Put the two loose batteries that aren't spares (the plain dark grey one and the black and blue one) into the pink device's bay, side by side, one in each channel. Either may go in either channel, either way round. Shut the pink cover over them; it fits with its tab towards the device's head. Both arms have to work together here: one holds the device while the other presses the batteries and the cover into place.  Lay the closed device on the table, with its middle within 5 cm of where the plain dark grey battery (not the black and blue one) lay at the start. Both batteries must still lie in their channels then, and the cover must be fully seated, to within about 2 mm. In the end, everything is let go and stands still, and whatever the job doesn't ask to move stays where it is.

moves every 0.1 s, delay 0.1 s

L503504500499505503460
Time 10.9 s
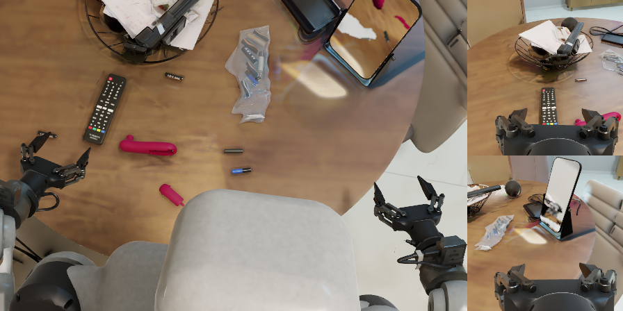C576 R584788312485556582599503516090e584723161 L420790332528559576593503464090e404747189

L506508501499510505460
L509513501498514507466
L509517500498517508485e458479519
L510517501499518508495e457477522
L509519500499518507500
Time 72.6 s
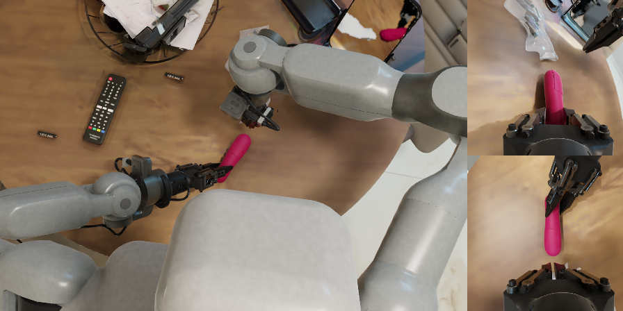C576 R512810345500600494416503554008e590698316 L500828327573556538568437461029e371741279

L504493506515505509490
L505493504514506509490
L504494504514506510490
L504495505514506510490
L504495503513507510490e504506501
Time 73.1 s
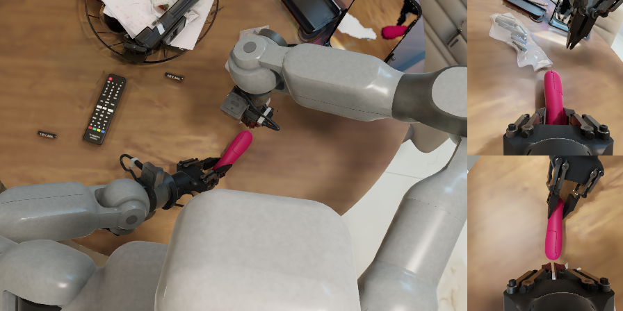C576 R513810345500600494416503554008e590698316 L500827329566559547572466440029e372742281

L503495504513506511490e504507500
L504495504513506510490
L506495502512507510490
L504495502512507511490
L505494503512507511490
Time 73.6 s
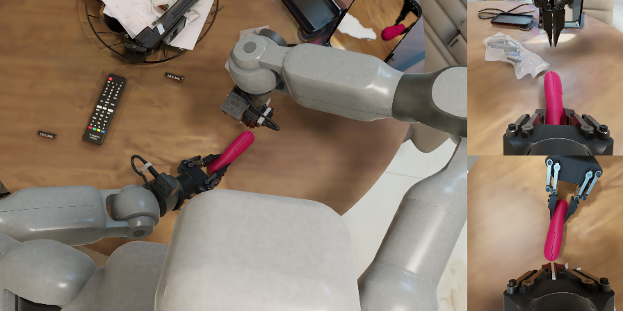C576 R513810345500600494416503554008e590698316 L499828331558561554568500427029e375745282

L505495503512507511490
L505495503512507511490
L505496503511507512490
L505497503510507512490
L505498503511507512490e510509506
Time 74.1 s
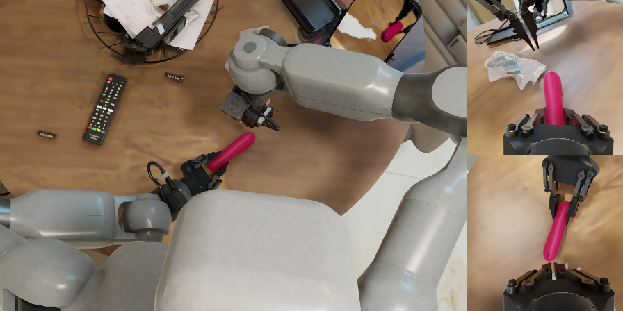C576 R512810345500600494416503554008e590698316 L498828333550561561554533423029e378748286

L505500501506504506490e507507504
L505504499501501501490
L503504500
L503504500
L502505499500501500490
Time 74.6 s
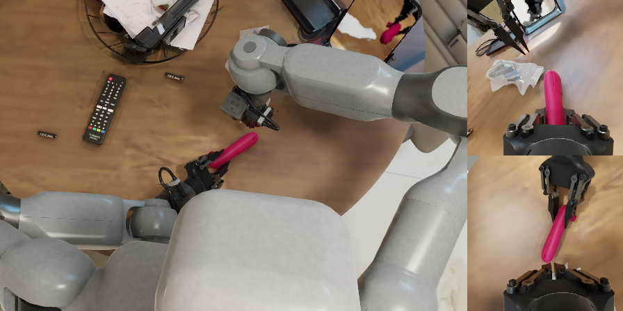C576 R512810345500600494416503554008e590698316 L499829334548559565547545424029e381750287

L502504498
L502503497e502498506
L502502497e502498506
L502502497
L502502497
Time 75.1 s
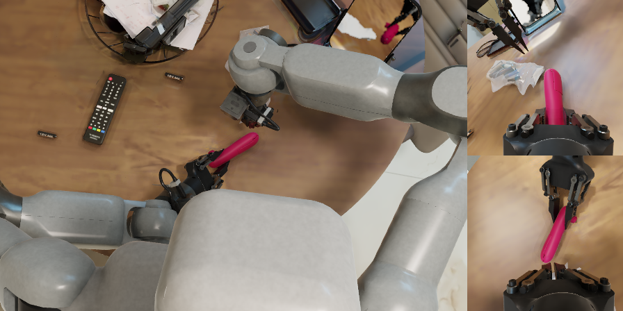C576 R512810345500600494416503554008e590698316 L499830334548559565546547425029e382750288

L502502498
L502501498
L501501498
L501501498
L501501498
L501501498
L501501498
L501501498
L501501498
L501501498
L501501498
L501501499
L501501499499500500517
L501501498499500500517
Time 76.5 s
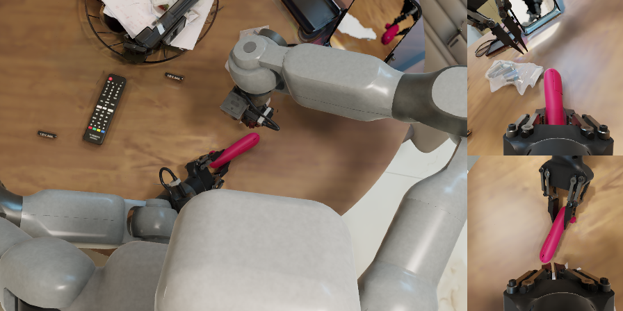C576 R512810345500600494416503554008e590698316 L499830334548559565546545424030e382750289

L500501499499500500514
L500499502500500500505
hold
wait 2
L495492495
L491484490501500500500
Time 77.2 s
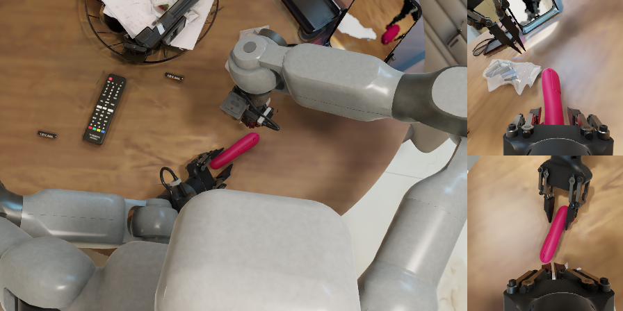C576 R512810345500600494416503554008e590698316 L499830333548560564546545423045e381749288

L491469488
L493460486
L495453487
L495450489
L499467495
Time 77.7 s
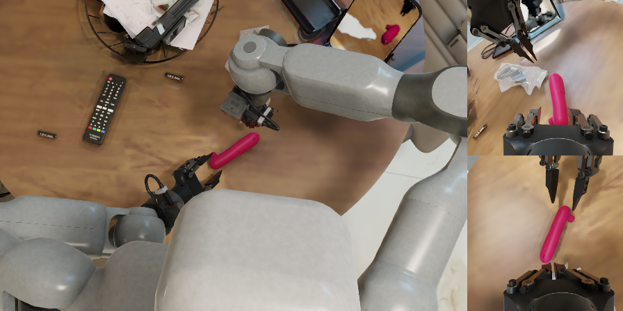C576 R512810345500600494416503554008e590698316 L493815326547561564545545423045e374742285

L502485500
L501495503
L501496503
L501496503
L501496503
L501497502
L501498501
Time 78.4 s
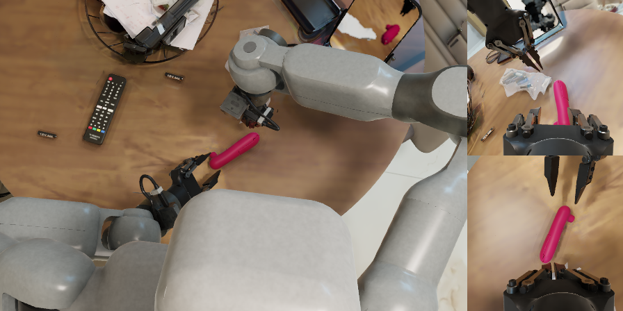C576 R512810345500600494416503554008e590698316 L493810325548560564546545423045e372739284

hold
hold
hold
hold
hold
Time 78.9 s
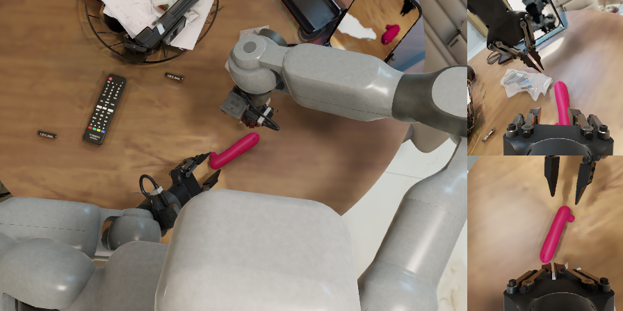C576 R512810345500600494416503554008e590698316 L493810325548560564546545424045e372739284

hold
hold
hold
hold
hold
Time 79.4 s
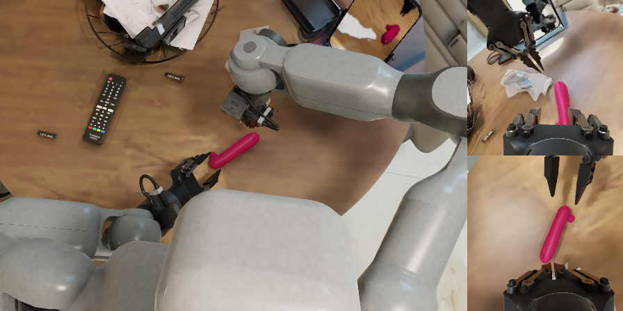C576 R512810345500600494416503554008e590698316 L493809325548560564546545424045e372739284

hold
hold
hold
hold
hold
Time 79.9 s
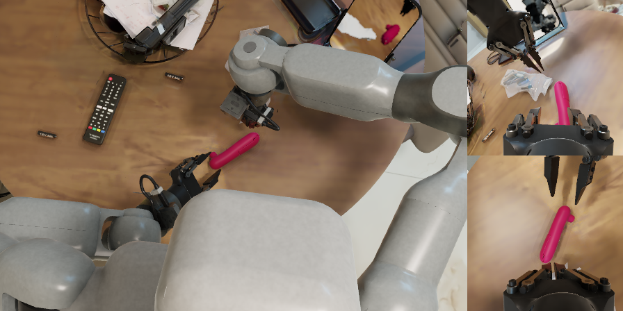C576 R512810345500600494416503554008e590698316 L493809325548560564546545424045e372739284

done
